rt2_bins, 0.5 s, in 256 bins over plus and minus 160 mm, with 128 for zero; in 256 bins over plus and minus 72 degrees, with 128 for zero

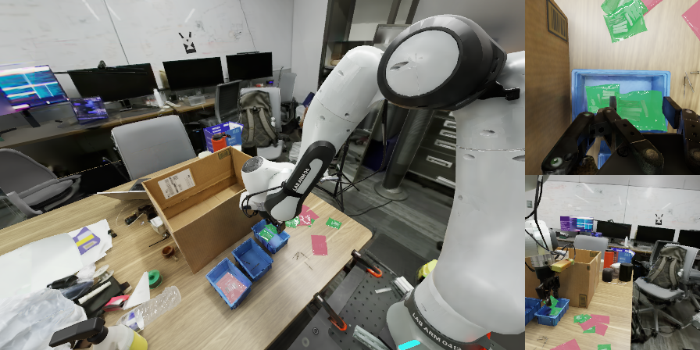R 494 68 98, -2 -22 -98, -100 -6 3, 55. Camera 99 395 738, 65 -47 -59, -62 -79 -5

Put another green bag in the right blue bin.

0 128 128 113 129 128 128 206
